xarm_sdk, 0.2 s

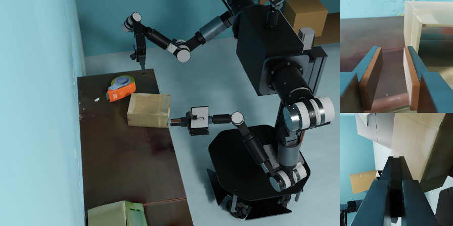R 615 -150 183, 2 89 -46, 0 -46 -89, 0. L 520 109 65, 95 -27 -18, -27 -96 1, 17. Base. Camera 815 1531 1516, -14 -71 -69, -98 19 0
right.set_servo_cartesian([615.5, -149.6, 183.2, -117.6, -0.7, -1.1])
right.set_gripper_position(0)
left.set_servo_cartesian([520.0, 108.9, 65.0, 175.5, -79.7, -11.1])
left.set_gripper_position(200)
base.move(0.0, 0.0, 0.0)

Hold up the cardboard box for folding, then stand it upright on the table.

right.set_servo_cartesian([617.8, -152.0, 190.8, -115.2, -0.1, -0.2])
left.set_servo_cartesian([510.3, 100.0, 54.0, 175.5, -85.5, -10.7])
left.set_gripper_position(403)
base.move(0.0, 0.0, 0.1)
